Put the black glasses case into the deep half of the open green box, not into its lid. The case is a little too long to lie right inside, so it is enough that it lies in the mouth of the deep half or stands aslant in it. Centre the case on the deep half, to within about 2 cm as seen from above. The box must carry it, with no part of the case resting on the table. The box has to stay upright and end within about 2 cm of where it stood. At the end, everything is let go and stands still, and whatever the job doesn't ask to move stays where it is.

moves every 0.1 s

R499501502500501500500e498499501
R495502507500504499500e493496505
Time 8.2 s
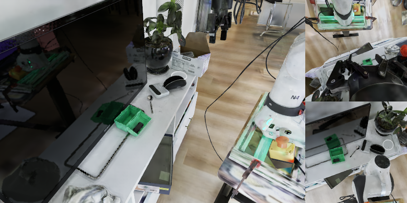C541 R562583431502596472431482430087e654500377

R488505514500509498500e486493510
R480509525501516497500e476488517
R472513537501522496500e464484526
R466518548501527494500e454482534
R462525557501532493500e444481542
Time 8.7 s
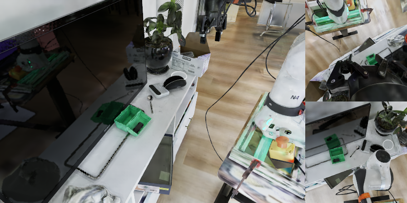C541 R556587439499596473417485447087e646497383

R459532565501536491500e436483550
R458541572502539490500e430487556
R458550578502542489500e426494562
R461559582503544488500e423501566
R465567585503545488500e423510569
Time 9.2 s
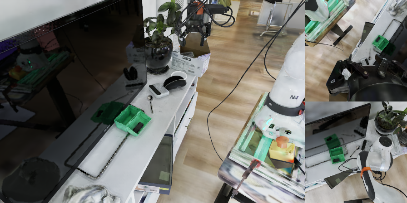C541 R543603463497597477400495495087e625494401

R470575585504545487500e424518571
R475581585504545488500e427527571
R481586582505545488500e431535570
R487588578505544488500e437542567
R494589573506542489500e443547563
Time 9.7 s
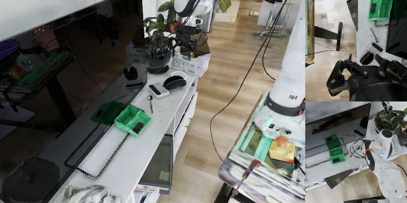C541 R537634490499598482413508550087e602503424

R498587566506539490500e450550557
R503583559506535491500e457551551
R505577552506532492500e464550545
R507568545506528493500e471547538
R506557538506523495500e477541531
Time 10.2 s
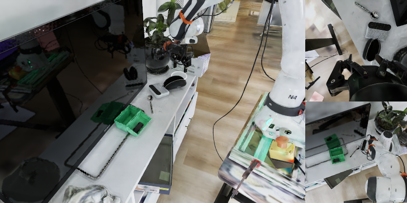C541 R541664507503599487443512581087e588519441

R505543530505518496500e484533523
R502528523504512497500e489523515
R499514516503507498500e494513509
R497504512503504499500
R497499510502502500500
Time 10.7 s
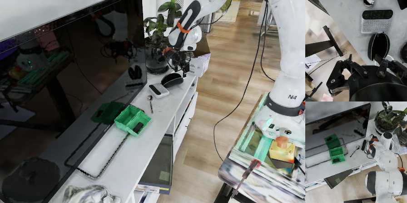C541 R542673512505599489453512588087e584526447

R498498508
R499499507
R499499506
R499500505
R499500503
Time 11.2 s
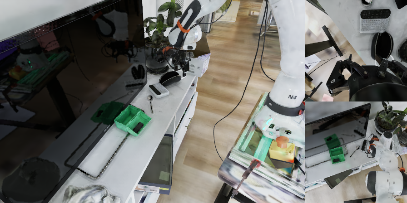C541 R542673514505599490454511588087e584526447

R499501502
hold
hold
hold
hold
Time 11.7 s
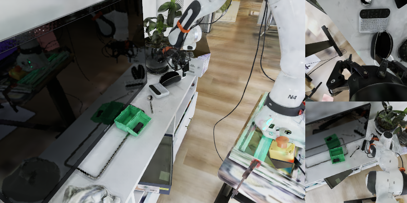C541 R542673514505599491454511588087e584527447

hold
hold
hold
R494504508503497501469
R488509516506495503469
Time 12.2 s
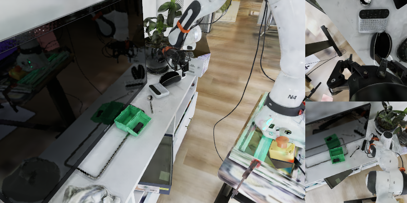C541 R541673515504600493453509588079e584527447

R483515523509492504472
R482519527510490505482
R486524522508490504492
R490527517505492502500
R495530511502494501500
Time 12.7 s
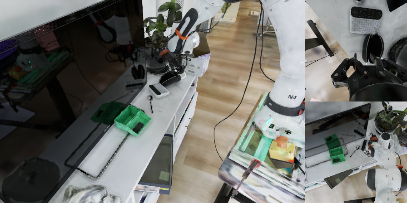C541 R536680522500600503447498585056e581533450

R497530508501496500500
R498531506500497500500
R498529505500497500500
R498521504500497501500
R498518504500497501500
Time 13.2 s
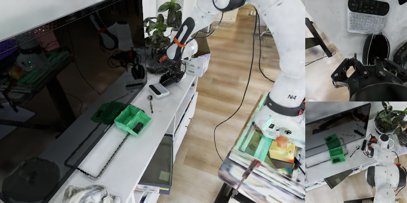C541 R535691523500600503446497584056e579541454

R499515504500497501500
R499514504
R499513503
R499510502
R499509502
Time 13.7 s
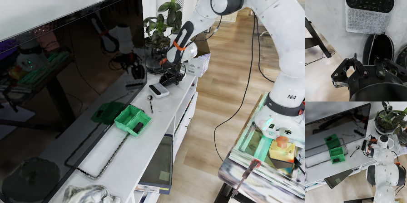C541 R535695524500600503446497584056e578545455

R499509502
R500509502
R500508502
R500506502500497500489
R500503502500497500489
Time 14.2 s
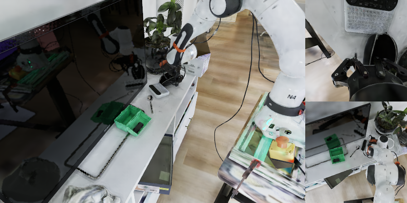C541 R535698524500600503446497584049e578547456

R500502502500497500460
R500501502500497500460
R500500501500497500460
R500500501500498500467
R501500500500499500477
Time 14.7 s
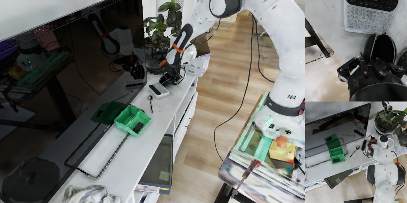C541 R535698524500600504444497583014e577548456

R501500500500500500486
R501501499500500500487
R501501499500500500487
hold
hold
